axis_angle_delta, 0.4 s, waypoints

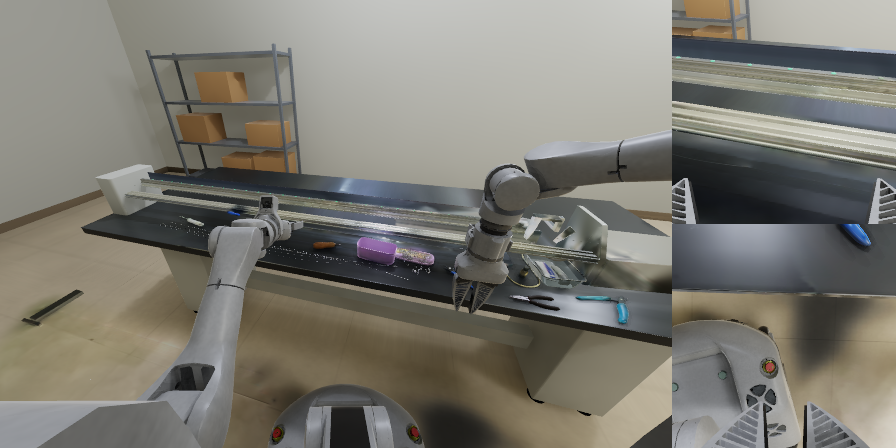R 213 -306 62, 1 0 -100, -24 -97 0, 26. L 520 213 138, 91 -1 -42, -2 -100 0, 119. Base. Camera -233 26 574, 86 0 -50, 0 -100 -1

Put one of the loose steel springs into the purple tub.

right position: 0.0 0.0 0.0; gripper: 2.6
left position: 0.0 0.0 0.0
base: 1.9 0.6 1.5
